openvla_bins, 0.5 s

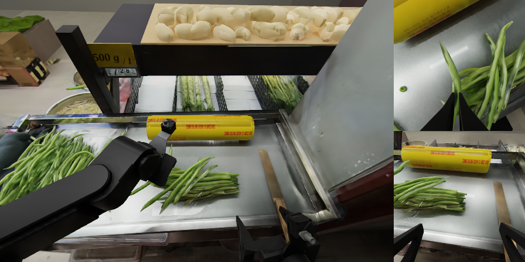R 138 185 362, -19 -39 90, 98 -14 14, 99. L -91 95 451, 14 29 95, 89 38 -25, 6. Camera 523, 3 -61 -79

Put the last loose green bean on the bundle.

128 128 128 128 128 128 255 154 134 130 127 134 130 9
